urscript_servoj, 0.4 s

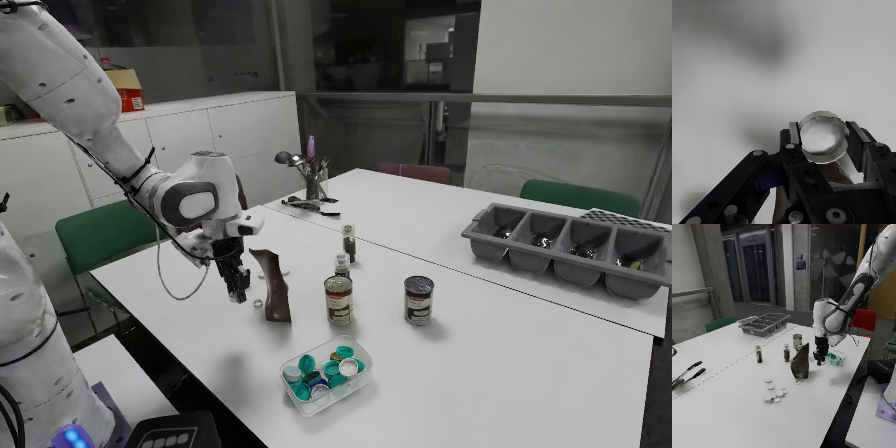R joints 0 -7 3 -159 1 151 8, 379 19 135, -1 -1 -100, 9 100 -1, 39. Camera 30 -659 636, 66 63 -42, 67 -74 -6
servoj([0.0082, -0.1255, 0.0502, -2.7778, 0.0127, 2.6430, 0.1474])
rq_move(142)

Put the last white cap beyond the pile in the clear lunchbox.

servoj([-0.0665, -0.1443, -0.0418, -2.7709, 0.0158, 2.6314, 0.0019])
rq_move(255)
